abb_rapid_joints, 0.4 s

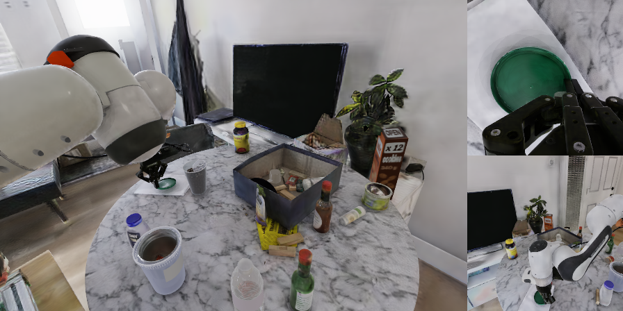R joints 164 -74 -119 -95 -75 117 -12, 529 356 36, -3 -4 -100, -99 13 2, 3. Camera 170 -426 572, 65 60 -48, 64 -76 -8
MoveAbsJ [164.1,-74.2,-119.0,-94.9,-74.9,117.3,-12.0], vmax, fine, tool0;
g_MoveTo 3.0;

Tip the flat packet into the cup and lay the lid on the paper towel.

MoveAbsJ [164.5,-79.5,-115.9,-91.8,-80.6,116.4,-9.8], vmax, fine, tool0;
g_MoveTo 0.0;
